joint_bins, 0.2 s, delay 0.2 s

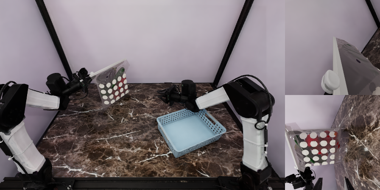R joints 30 118 63 39 -29 82, 458 -87 131, 55 80 -23, -14 -19 -97, 29. L joints 0 100 49 58 43 29, 464 287 255, 74 -67 8, -53 -65 -54, 1. Camera -180 8 658, 77 1 -64, 0 -100 -1

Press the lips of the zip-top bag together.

128 128 128 128 128 128 81 127 127 126 129 127 130 0
